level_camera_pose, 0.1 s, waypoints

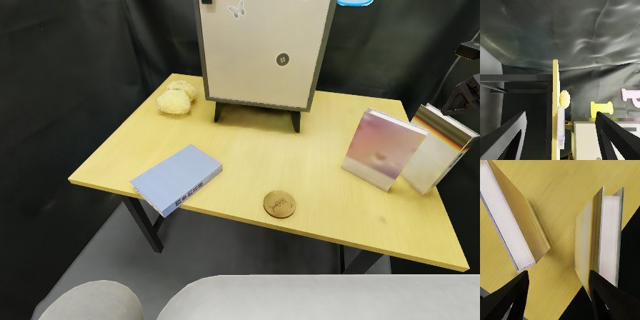R 506 316 477, -15 91 40, 93 -1 37, 52. L -450 591 -106, -43 1 90, 0 -100 1, 61. Base. Camera 614, 0 72 70, 100 0 0
R627579369485591540593499537052 L387648223457501590500400501061 B500500500

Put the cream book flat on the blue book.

R645578360490595529595500531053 L387648223457501590500400501062 B500500499
